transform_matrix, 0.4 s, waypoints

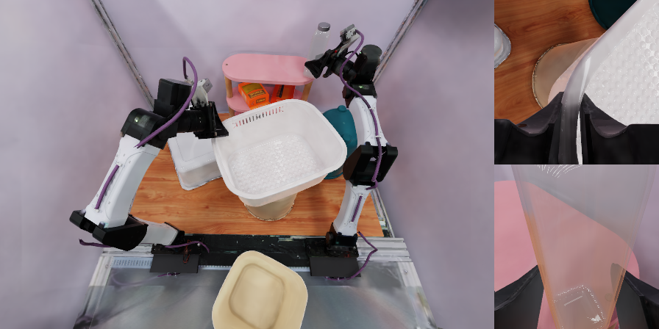R 608 -221 421, 73 68 9, 68 -73 -1, 60. L 290 102 381, 58 -56 -59, -31 -82 48, 13. Camera -112 11 859, 51 2 -86, 2 -100 -2
right matrix: -0.060 0.680 0.730 0.608 -0.072 -0.733 0.677 -0.221 0.996 -0.012 0.092 0.421; gripper: 0.060
left matrix: 0.752 -0.305 0.584 0.290 0.099 -0.824 -0.558 0.102 0.652 0.477 -0.590 0.381; gripper: 0.013

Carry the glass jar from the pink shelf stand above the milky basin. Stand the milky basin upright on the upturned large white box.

right matrix: -0.057 0.675 0.735 0.596 -0.073 -0.737 0.672 -0.224 0.996 -0.015 0.092 0.440; gripper: 0.019
left matrix: 0.752 -0.313 0.580 0.291 0.107 -0.810 -0.577 0.101 0.650 0.496 -0.576 0.425; gripper: 0.000
